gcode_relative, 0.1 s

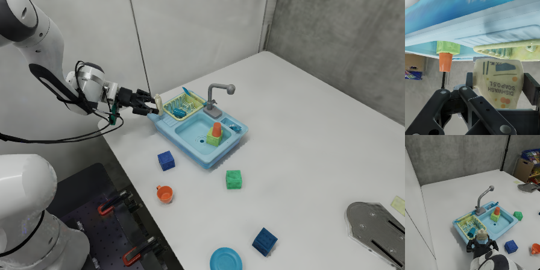R 500 355 160, 74 -51 -43, 54 84 -6, 63. Camera 191 -363 828, 41 53 -75, 79 -61 0

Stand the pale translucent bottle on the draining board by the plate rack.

G91 G1 X0.0 Y0.0 Z-2.2 A0.1 B-0.1 C-0.1 S24.1
